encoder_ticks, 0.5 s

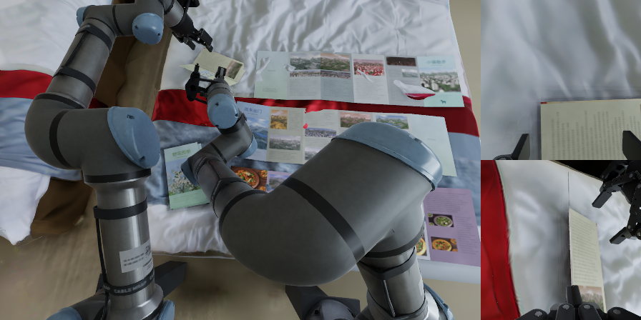R joints -46 -137 -94 9 69 -45, 746 92 71, 75 23 -62, 66 -28 70, 2. L joints -84 -155 -36 -74 69 25, 912 169 44, 12 -35 -93, -36 -89 29, 87. Camera 256 -61 738, 29 6 -96, 8 -100 -4
1521,489,983,2148,2836,1531,2,1092,282,1642,1203,2831,2332,87

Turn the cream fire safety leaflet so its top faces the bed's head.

1534,495,950,2172,2829,1539,0,1088,277,1627,1222,2833,2328,86
